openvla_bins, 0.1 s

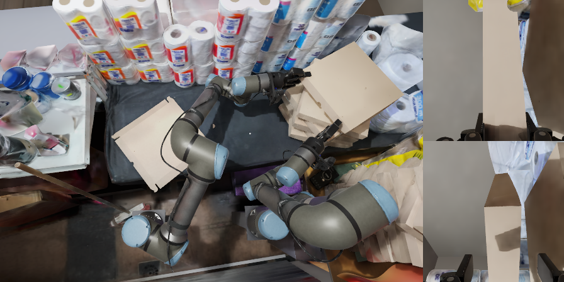R 499 -66 941, 72 -66 22, -3 29 96, 68. L 412 -277 1004, 99 -13 6, -2 29 96, 39. Camera 1205, 3 -29 -96

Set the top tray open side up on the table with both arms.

128 129 128 128 128 128 199 128 128 128 128 128 128 0
